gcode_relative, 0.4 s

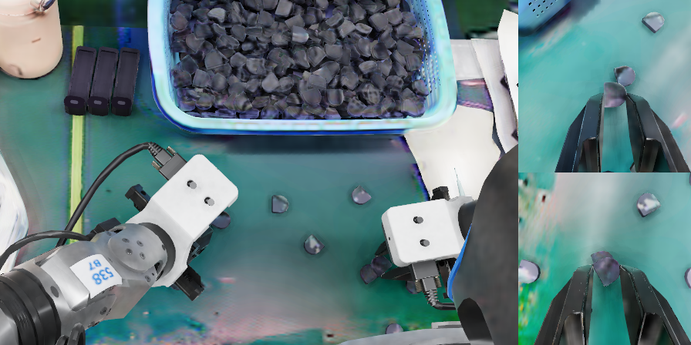R 156 -66 34, -7 49 -87, 99 15 0, 18. L 199 121 29, 45 -49 -75, -73 -68 1, 15. Camera -4 201 718, 34 -19 -92, -6 -98 18

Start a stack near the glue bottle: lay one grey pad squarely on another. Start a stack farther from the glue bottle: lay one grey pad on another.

T1 G91 G1 X0.7 Y-6.2 Z0.2 A0.1 B0.2 C-3.4 S11.7
T2 G91 G1 X-3.3 Y-2.4 Z-0.4 A-0.1 B0.0 C5.2 S11.2
